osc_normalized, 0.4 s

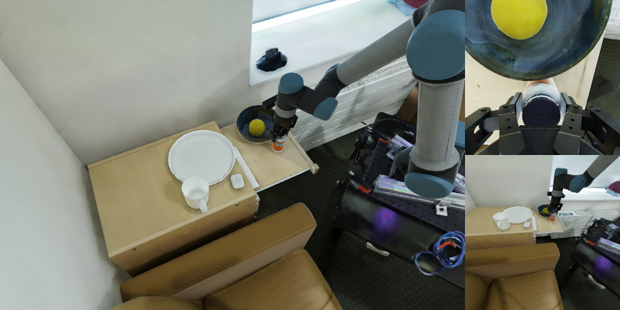R 496 89 80, 0 -1 -100, -44 -90 1, 47. Camera 306 805 1042, 27 -47 -84, -87 -49 0

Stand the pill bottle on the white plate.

[-0.004, 0.001, 0.219, 0.000, 0.000, 0.000, 0.82]
